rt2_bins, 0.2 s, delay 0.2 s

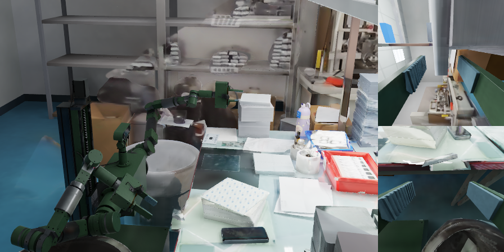R 303 -430 38, 80 0 -60, -1 -100 -1, 86. L 634 626 193, 100 -8 0, 0 0 -100, 52. Base. Camera 608 -1779 873, -11 93 -34, 99 12 0

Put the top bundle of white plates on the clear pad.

0 128 128 128 128 128 128 0 131 128 128 128 128 128 99 128 128 128
